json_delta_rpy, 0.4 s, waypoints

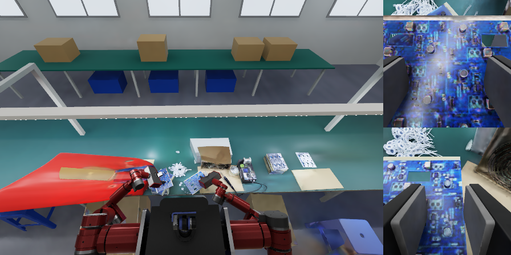R 452 -136 135, 60 38 -71, 54 -84 0, 29. L 427 188 161, 25 -51 -83, -91 -42 -1, 59. Camera -126 -19 1318, 69 -2 -73, -3 -100 1

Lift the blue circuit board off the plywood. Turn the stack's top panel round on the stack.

{"right": {"position": {"x": 1.4, "y": 20.4, "z": 12.6}, "rotation": {"roll": 0.1, "pitch": -0.2, "yaw": 3.3}, "grip": 0.24}, "left": {"position": {"x": 1.2, "y": 1.9, "z": 0.7}, "rotation": {"roll": 0.4, "pitch": -0.3, "yaw": -17.1}, "grip": 0.63}}
